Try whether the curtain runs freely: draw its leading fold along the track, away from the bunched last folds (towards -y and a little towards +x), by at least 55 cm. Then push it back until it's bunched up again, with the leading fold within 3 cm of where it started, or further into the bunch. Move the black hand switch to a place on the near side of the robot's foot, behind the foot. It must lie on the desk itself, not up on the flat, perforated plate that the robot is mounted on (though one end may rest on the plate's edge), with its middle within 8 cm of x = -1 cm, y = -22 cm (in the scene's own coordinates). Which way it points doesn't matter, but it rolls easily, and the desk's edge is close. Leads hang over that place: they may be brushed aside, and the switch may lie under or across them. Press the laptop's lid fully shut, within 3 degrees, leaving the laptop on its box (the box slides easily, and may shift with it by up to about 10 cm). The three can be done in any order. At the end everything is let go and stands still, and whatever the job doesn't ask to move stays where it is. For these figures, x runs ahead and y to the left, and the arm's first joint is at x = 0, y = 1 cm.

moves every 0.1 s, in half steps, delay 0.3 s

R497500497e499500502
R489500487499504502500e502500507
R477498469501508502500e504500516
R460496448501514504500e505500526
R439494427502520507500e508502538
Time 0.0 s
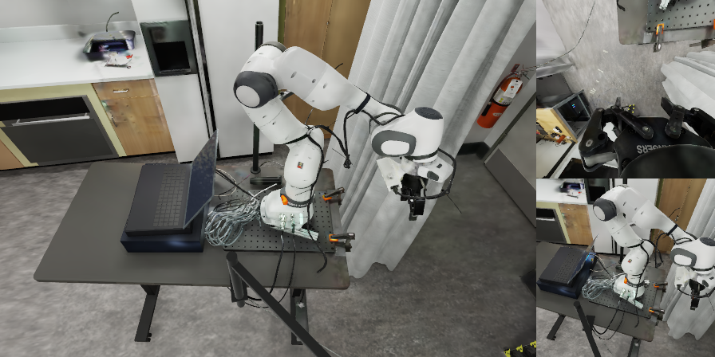C551 R614715388512597476506523597088e497623443

R420492414502524509500e515502545
R402488403503528511500e518502555
R385482398505532512500e525502561
R366478397507536512500e532502567
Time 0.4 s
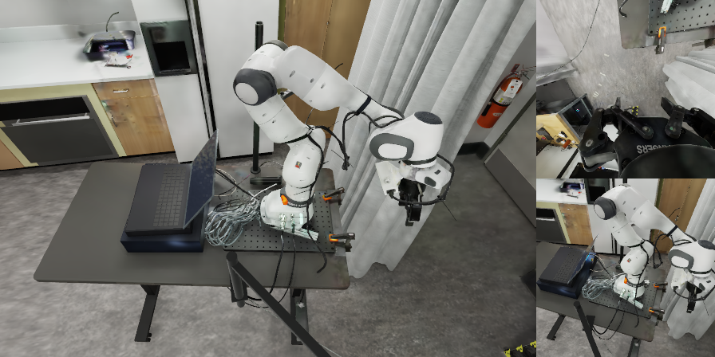C551 R609716382508597476513523596088e498623446

R349476401509538511500e539504569
R334474411511540511500e549504571
R318472423512544509500e557504572
R305470439514546510500e565504572
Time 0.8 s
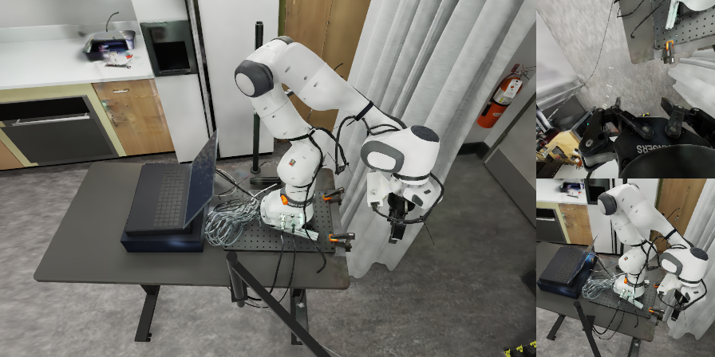C551 R595715368500597476526523594088e501623452

R296470457514548508500e575506568
R292468479517548507500e585506562
R291468499518550503500e594506557
R291466522518550501500e601506548
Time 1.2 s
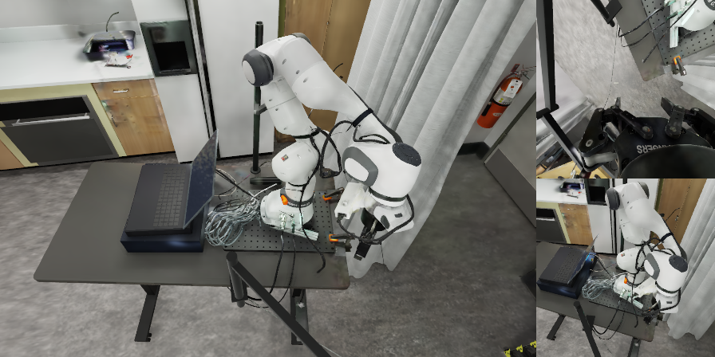C551 R568713354490598483546520586088e508623462

R296466542519550499500e605506539
R307466561518550496500e611506528
R321466580516550494500e612506516
R335466596515550492500e612506506
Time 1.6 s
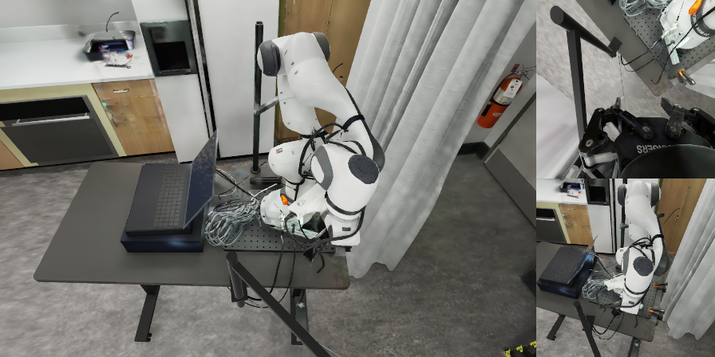C551 R536711351484599495567515573088e520624470

R350466608515548490500e611506495
R369466616514546487500e606506483
R388466621512544487500e602504474
R407466622508542486500e596504466
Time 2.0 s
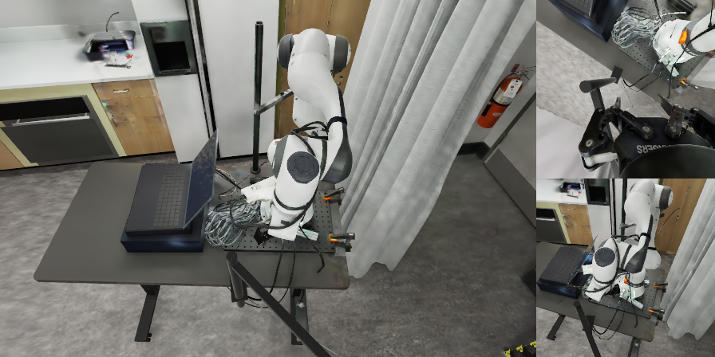C551 R503707363487599509586507550088e537624473

R424468620506540485500e590504460
R439468616504538485500e581504456
R454470610504536486500e571504453
R467470599502532486500e563502453
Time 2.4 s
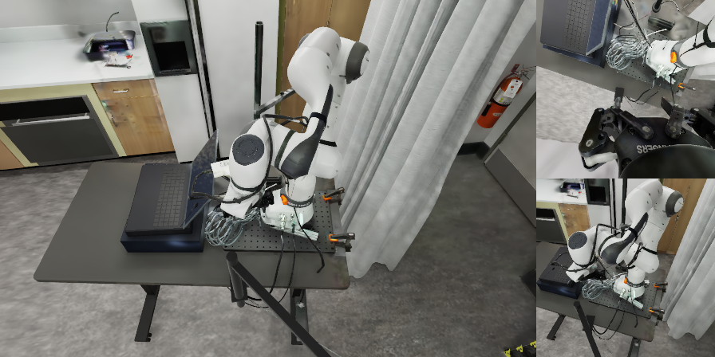C551 R484704381496598517596499529088e550625469

R478472587501528488500e554502455
R486474573499522489500e545502458
R492476560498518491500e537502464
R498480545498514493500e531502471
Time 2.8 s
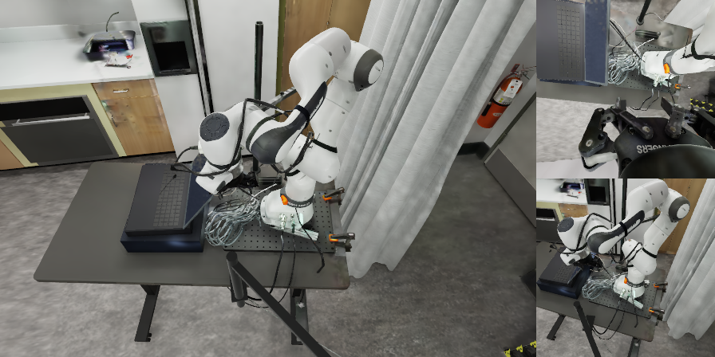C551 R475702398506598520599492510088e560625464

R502482530500508494500e523502477
R506484514e516502486
R507484506
R508486500
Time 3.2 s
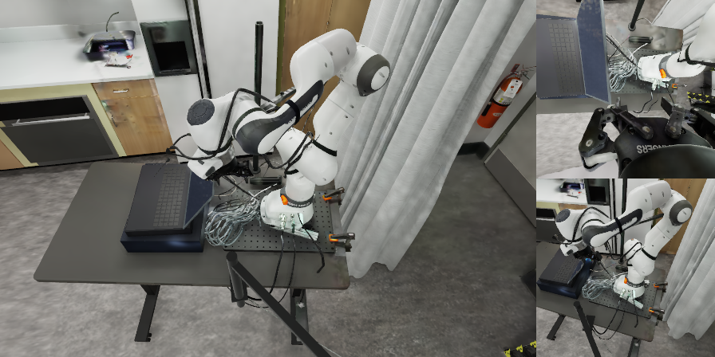C551 R473700407512598519599488500088e564625459

R506486500
R506486500
R506486500
R504488501
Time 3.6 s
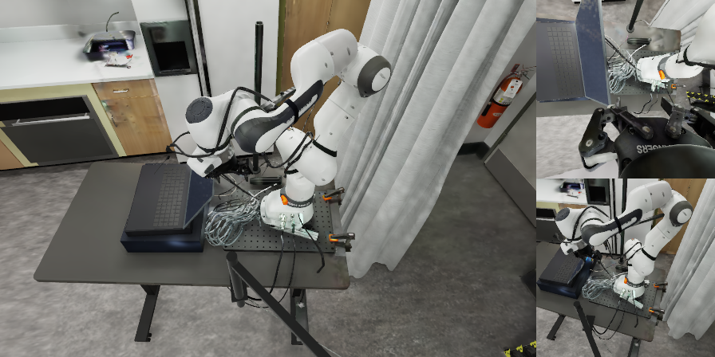C551 R473700408513597519599487499088e565625458

R501492502
R501496502
hold
hold
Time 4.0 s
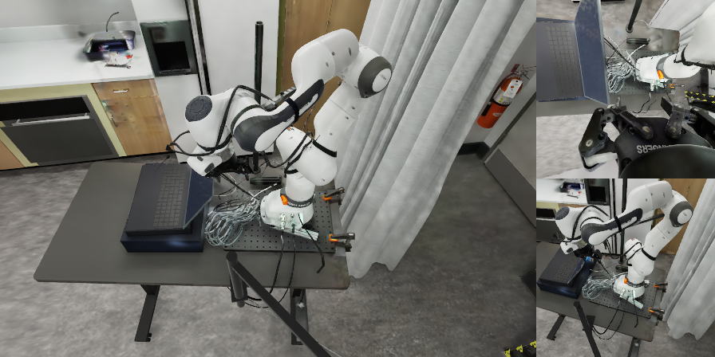C551 R473699408514597519599486499088e565625458

hold
R475506516492500506500
R450512530487498509500
R438516537484496512500
R427528546482496514500e495510532
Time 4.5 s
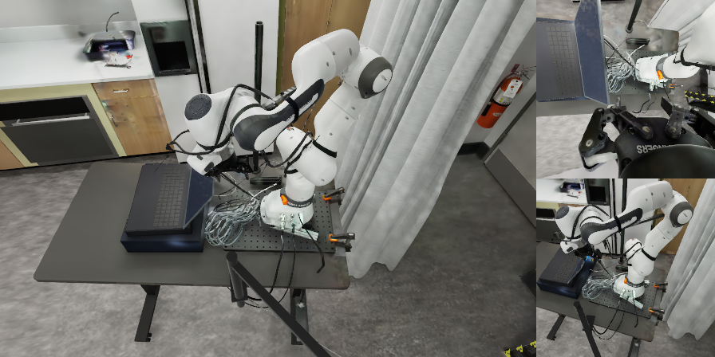C551 R473698408514597519599486499088e566625457

R422540549481494516500e491510539
R432544544483494516500
R438556539486494515500
R444562530488494515500
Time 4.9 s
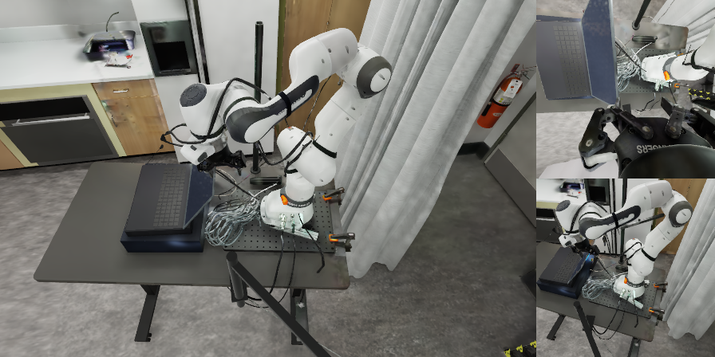C551 R466699414510599511599490500088e566625458

R449564528490494514500
R464552519493494511500e486506529
R473552515496496507500e482504526
R479550509498496506500
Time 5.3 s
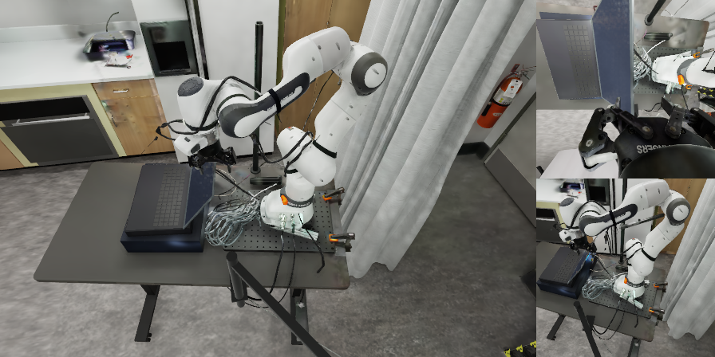C551 R457704420504600503600495502088e565626461

R481550503498496506500
R483548502498496506500
R484544500499496504500
R484540500
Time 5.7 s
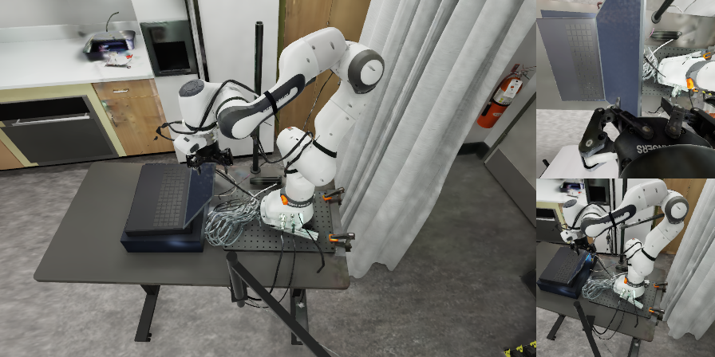C551 R454709423502600501600498503088e564626463

R484538500
R484538500e478498519
R485538500e478500519
R488534499
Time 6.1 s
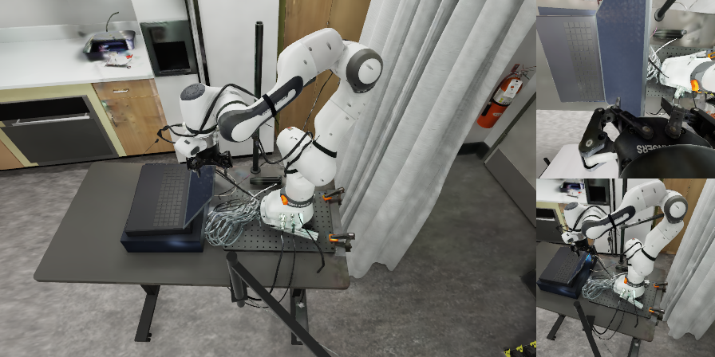C551 R452714424502600500600498503088e563626463

R489526495499498504460
R489522493499498504460
R491518494501498504460
R491518494501498504460
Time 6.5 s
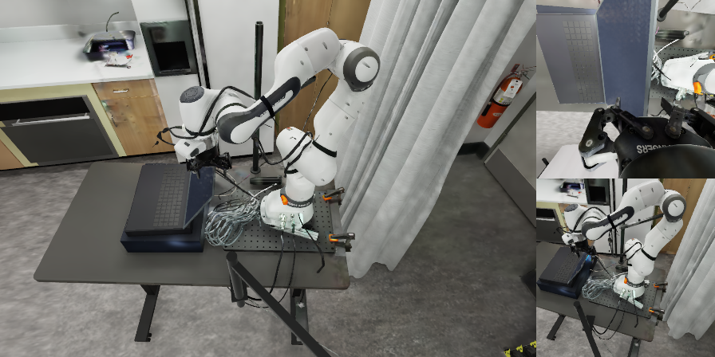C551 R452716425502600500600498504087e561626464

R491518494501498504460
R494516492501498504460
R497512495499500502460
R499506498500502500464
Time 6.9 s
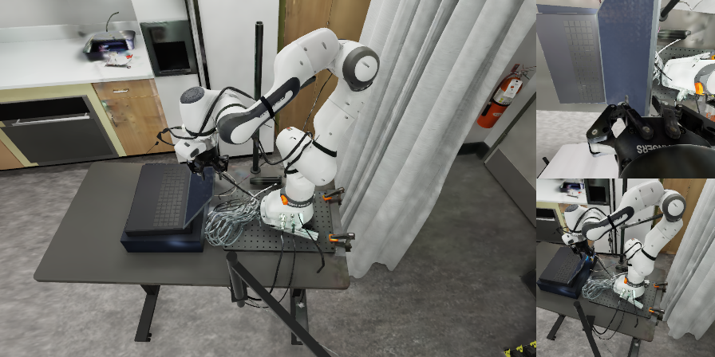C551 R451717425501600500600499505051e561626464

R498500499499502502470
R498500499499502502470
R498500499499502502470
hold
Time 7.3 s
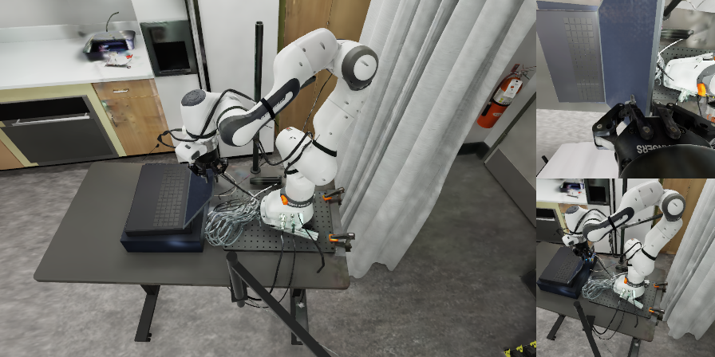C551 R451718424500600500600500506031e560626465

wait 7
R476484498
R451466497500502500490
R424454496501502490490
R402444494501502480490
R388446494504500472473
R377452494505500466475
R373462494506500464476
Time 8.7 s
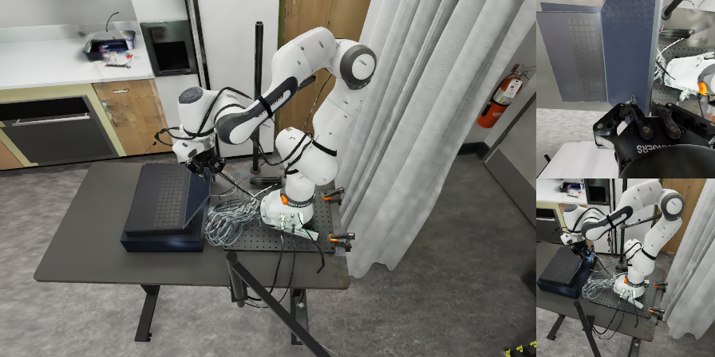C551 R449717424500600499600500505028e559626466

R369472493506500462478
R369484493508500463479
R367494493508498463481
R367506493508498463482
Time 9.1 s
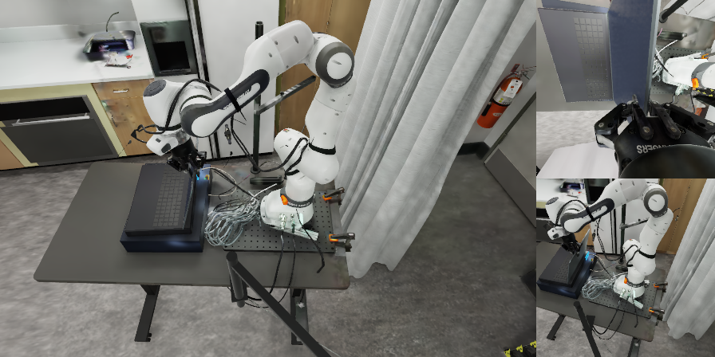C551 R436710423514599498599486505021e539618455

R367516493508498463483
R369528493508498463484
R371540494508498463485
R375552493506498477540
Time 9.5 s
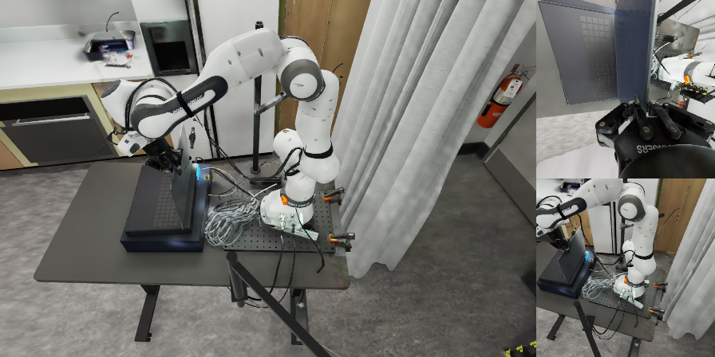C551 R421707423530595498595470505016e516617437

R377562494504496493540
R402560494502496501540
R405558491498496508540
R401556490496496515538
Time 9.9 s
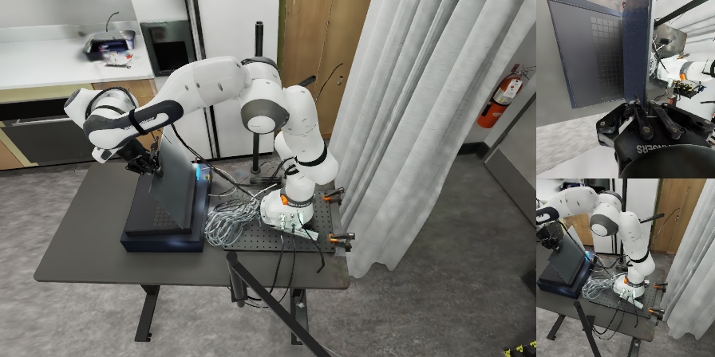C551 R406710422541591501591459503019e495625420

R408552487494496515529
R404558488493496519520
R396564486492496521511
R402558486492496521500
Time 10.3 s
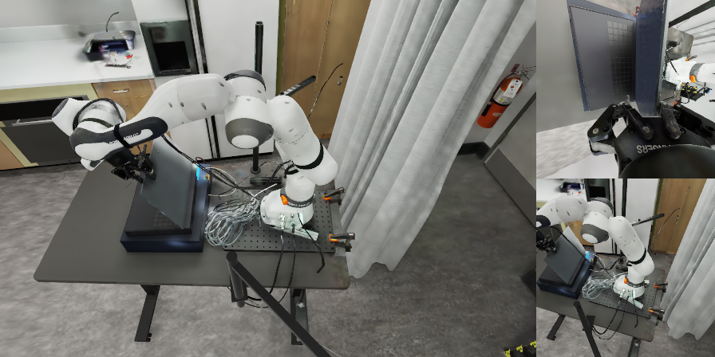C551 R395716422539592504592461502056e485632415

R402568486492496521500
R402578486494496521500
R412576486493496519500
R414584487493496519500
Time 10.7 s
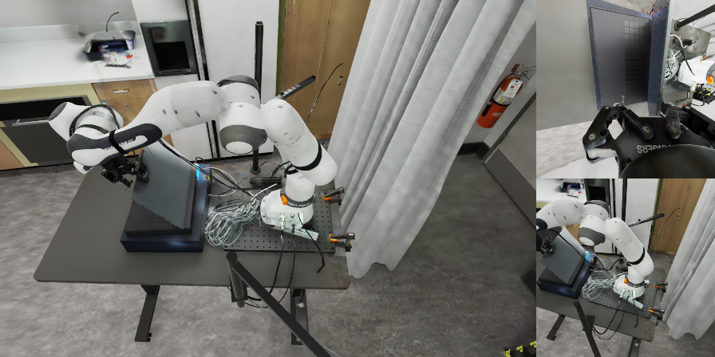C551 R385721422531595503595469502072e481636414

R419592486492496521500e460548481
R429584487493496519500e466544480
R437596489492496521500
R445602489494496523500
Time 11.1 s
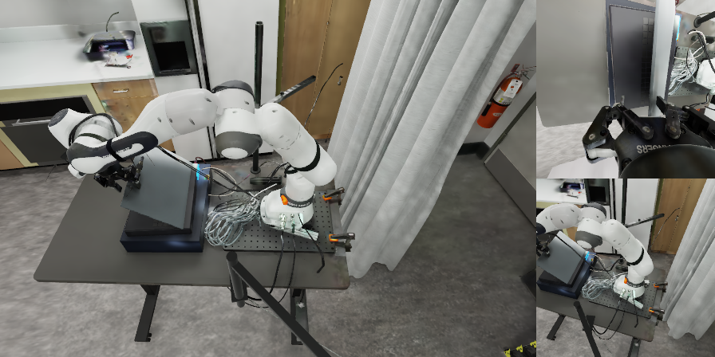C551 R375729421522598503598478503072e478639412

R457592490494496521500
R469596492494496521500
R477596492495496519500
R486594492493498517500
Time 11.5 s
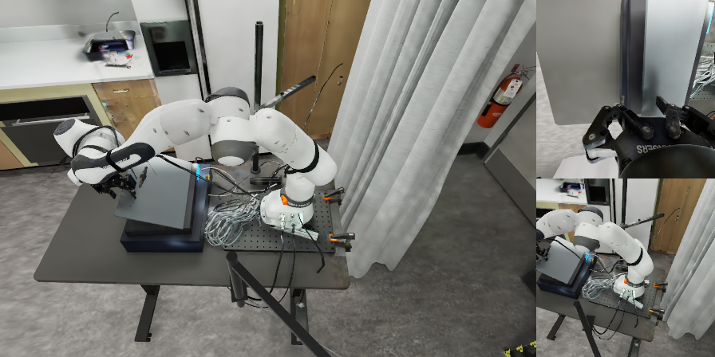C551 R367739421512599502599488503072e475643410

R494576492495498511500
R500570494495496505500
R504564493494496500500
R506564493494496500500
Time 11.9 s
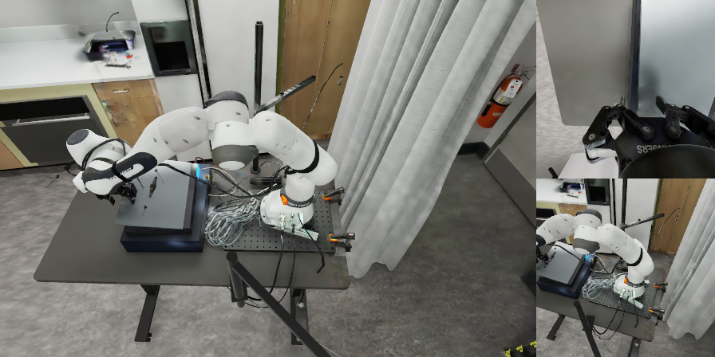C551 R363748420502600502600498504072e475644408

R506564493494498498500
R508562494494498498500
R508558492493496496500
R510556492493496496500
